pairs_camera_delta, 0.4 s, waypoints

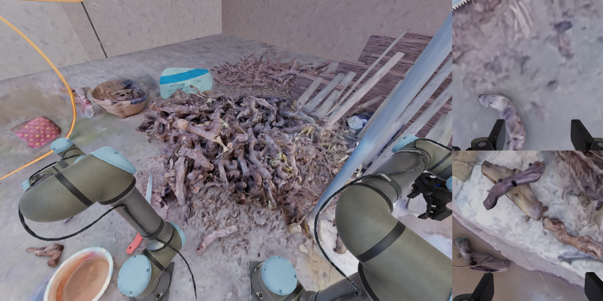R 769 232 694, 0 70 71, 26 -69 68, 87. L -736 166 993, -2 63 78, -27 74 -61, 66. Camera 1073, 0 -70 -71

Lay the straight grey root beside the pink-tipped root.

R: position x=+0 y=+0 z=+0 | L: position x=-84 y=+0 z=+101 rotation rx=+0.7 ry=-11.2 rz=-15.1 grip=-1
